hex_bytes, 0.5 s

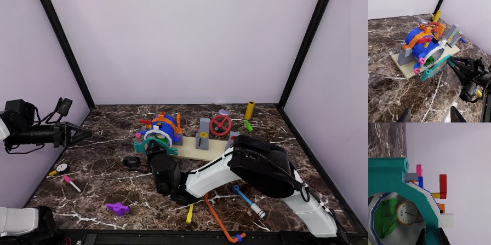R -129 493 462, -33 0 94, 1 -100 1, 13. L -339 414 443, 83 38 41, 55 -41 -73, 44. Camera 634, -1 65 76, 100 2 0

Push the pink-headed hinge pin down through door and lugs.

7EC7F8807800800800FFF80080080080080080088D
